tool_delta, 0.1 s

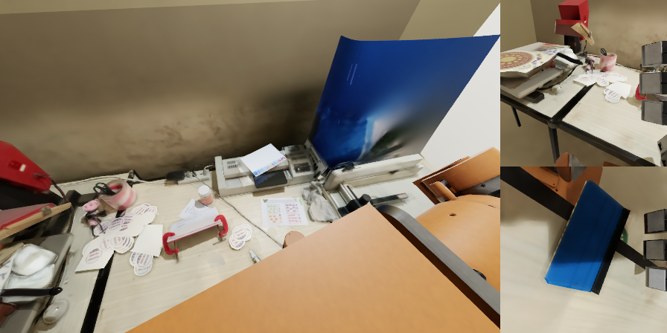R -53 752 -40, 8 100 -2, 97 -9 -24, 92, tips -131 -39 142, -197 -143 124, -176 -175 122, -149 -200 109. L -263 512 -250, -82 56 11, -13 -37 92, 92, tips -132 47 138, -185 153 123, -160 181 122, -131 205 111. Base. Head -25 48. Camera 783, 0 76 65, 100 0 0

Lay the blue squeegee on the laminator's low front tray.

R500499502500500500499i501501500m501501500r500500500 L500500500500500500499t500500500i499501500m500500500r499501500 B500500500 E500500
